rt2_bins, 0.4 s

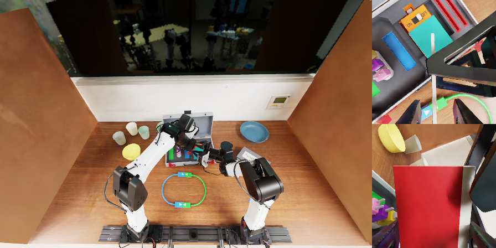R 383 -6 179, 37 93 -4, 35 -10 93, 54. L 364 17 223, 32 -31 -90, -53 -84 10, 28. Camera -75 20 878, 68 2 -74, 1 -100 -2

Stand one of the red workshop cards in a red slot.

0 128 128 128 128 128 128 120 128 128 128 128 128 126 183
